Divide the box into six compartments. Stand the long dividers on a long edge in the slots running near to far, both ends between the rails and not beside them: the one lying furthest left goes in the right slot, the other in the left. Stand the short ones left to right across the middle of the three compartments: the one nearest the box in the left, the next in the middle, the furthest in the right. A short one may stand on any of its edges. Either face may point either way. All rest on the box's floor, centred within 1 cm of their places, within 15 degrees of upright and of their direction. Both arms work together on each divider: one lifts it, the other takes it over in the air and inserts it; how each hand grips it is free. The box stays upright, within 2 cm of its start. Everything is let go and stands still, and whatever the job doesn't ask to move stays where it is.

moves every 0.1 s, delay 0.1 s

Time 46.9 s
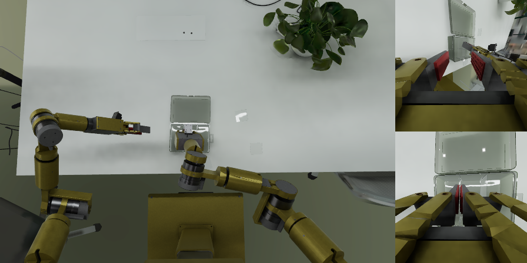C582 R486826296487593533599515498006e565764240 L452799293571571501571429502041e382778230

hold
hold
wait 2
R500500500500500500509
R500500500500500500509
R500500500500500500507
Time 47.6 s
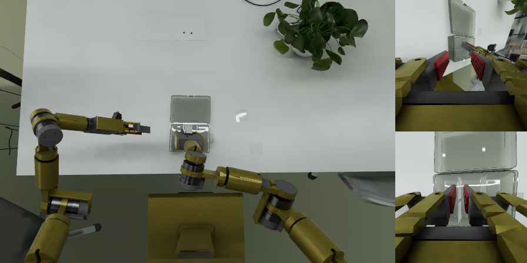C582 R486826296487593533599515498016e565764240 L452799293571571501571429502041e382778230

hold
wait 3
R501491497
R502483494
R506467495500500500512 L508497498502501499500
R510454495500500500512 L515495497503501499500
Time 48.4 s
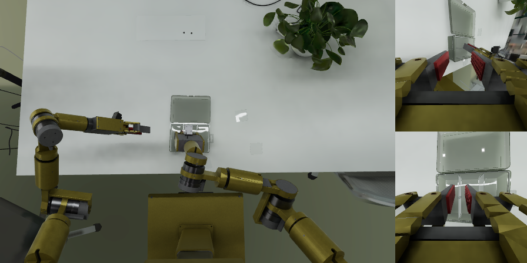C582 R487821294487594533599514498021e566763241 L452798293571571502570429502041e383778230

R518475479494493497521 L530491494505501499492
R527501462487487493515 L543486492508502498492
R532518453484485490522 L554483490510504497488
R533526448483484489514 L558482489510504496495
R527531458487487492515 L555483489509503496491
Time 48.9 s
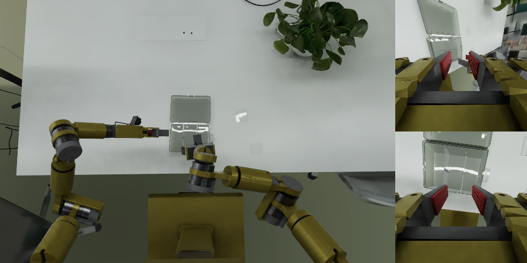C582 R500817277494599512599504515049e569761243 L473791290574567508568427489030e392781229

R519534470491491495508 L550484490509503497495
R511530484495496497506 L535489492506502498494e506500501
R503523496e499514490 L522493494504501499500e495498503
R501512500e497510492 L509498498
R500503498 L502499499
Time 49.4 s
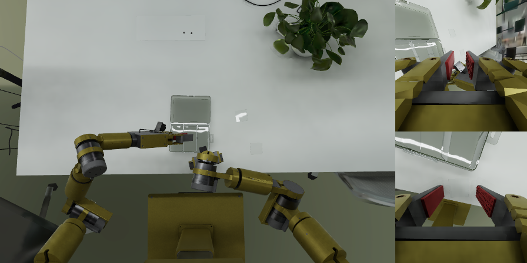C582 R507832267501600501597498526060e572768240 L492785286577563513564427478021e398783228

hold
hold
hold
R499505499
R497509498
R498514497
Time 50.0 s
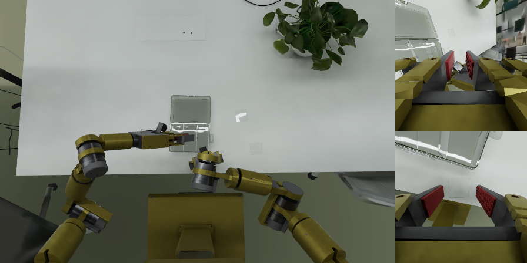C582 R507833266501600501597499525060e572770239 L493785286577563513564427478021e398783228

R498517497500499500500
R499513498
R501507500e497509492
R501503500e496507493
R499502498
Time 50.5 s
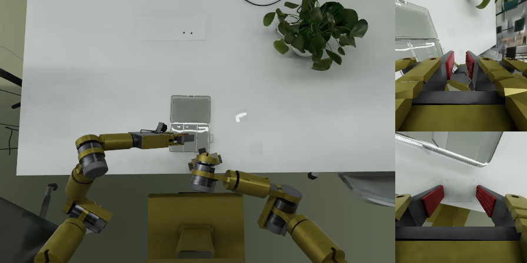C582 R507839266501600501596499526060e571773236 L493785286577563513564427478021e398783228

hold
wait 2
R500500500500500500495
R500501500500500500495
R500500500500500500495
hold
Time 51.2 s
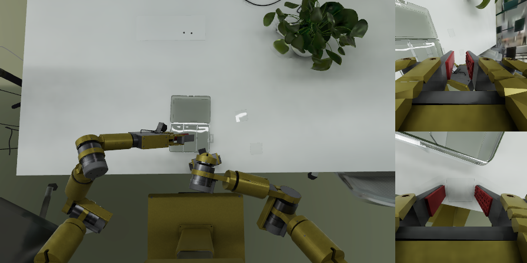C582 R506839266501600501596499526054e571773236 L493785286577563513564427478021e398783228

hold
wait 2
R500503500
R500504500
R500503500
R500501500
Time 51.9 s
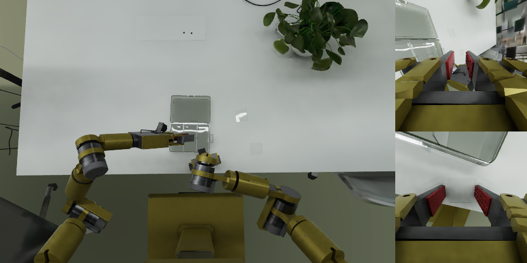C582 R506839266501600501596499527054e571773235 L493785286577563513564427478021e398783228

R500500500500500500495
R500500500500501500495
R500499499500501500495
R501499499500500500495
R500499500500500500495
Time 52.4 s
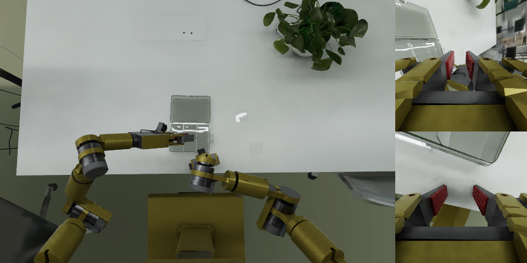C582 R505839266500600501596499527048e571773235 L493785286577563513564427478021e398783228

R500500500500500500495
R500500500500500500495
R500500500500500500495
R500500500500500500495
R500500500495500499509
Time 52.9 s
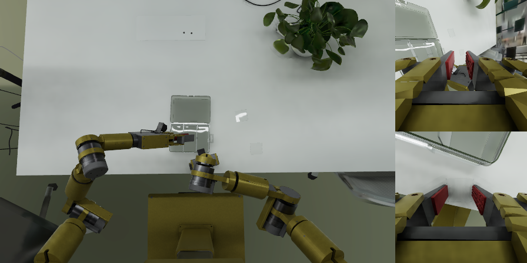C582 R505839266500600501596500527044e570772236 L493785286577563513564427478021e398783228

R500499500491500498495
R500498500490500497495
R500498501490500497495
R500498501495501499509
R501498502
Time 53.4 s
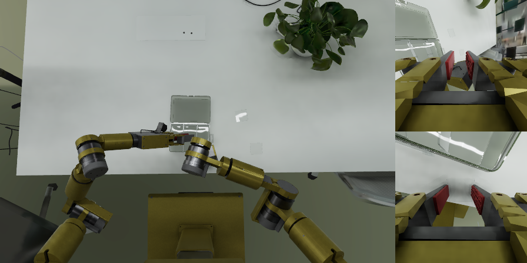C582 R505838265504599486596500527043e566763240 L493785286577563513564427478021e398783228

hold
hold
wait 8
R503492500
R505483500
R508469502
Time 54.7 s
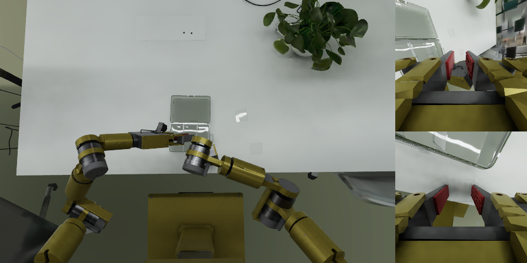C582 R506837265505599486596499527043e567763241 L493785286577563513564427478021e398783228

R512458502 Le488496504
R510467507496514505500 Le486496505
R508479512493528509500
R508487514491532510500
R507491514490533510500e536509504
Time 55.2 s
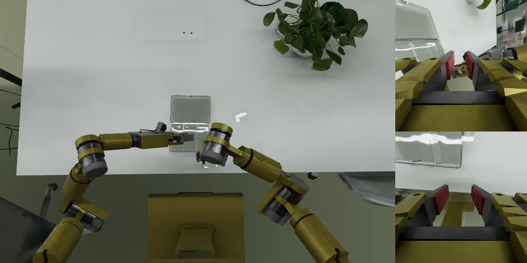C582 R511821268491597479600509499043e575762244 L492785286576563514565427478021e395782229

R507492514490533510500e540512501
R509492516491533510500 Le489496503
R508493515491533510500 Le489496504
R508493515491533510500
R508493515491533510500e528527480
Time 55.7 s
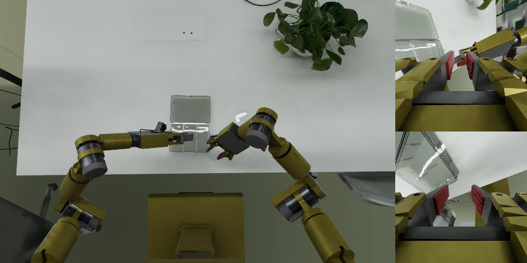C582 R514817276459588478576520438043e591772241 L492785287576563514565427478021e393781229

R508493515491533511500e525527477
R508493515491533510500 L506505501
R508493514491533510500 L511509502
R507493514491533511500 L522517504
R508494514490533511500 L531525505
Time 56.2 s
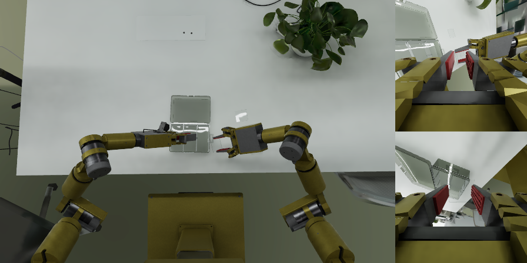C582 R518812284434575499519516403043e599786227 L496788287577563514564427478021e394781229

R507494512491530509500 L534528504e510501500
R505494511493527508500 L534528504e508498502
R503496508495518506500e498512479 L524521503
R502498504497511504500e504507488 L515513502
R502499502499505501500 L507506501
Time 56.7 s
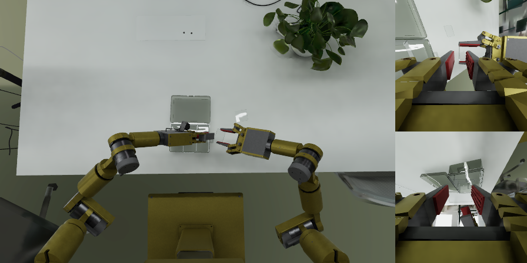C582 R520809290429566523471501404043e597797213 L511800290576563514564427479021e400782228

L502502500e496497503
Le495497504
hold
hold
hold
